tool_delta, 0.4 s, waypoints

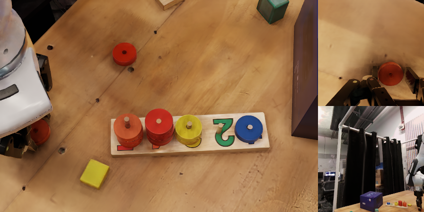R -171 570 254, 0 100 0, 26 0 97, 41. Camera 581, 0 89 45, 100 0 0

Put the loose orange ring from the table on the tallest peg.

R500500500500500500496
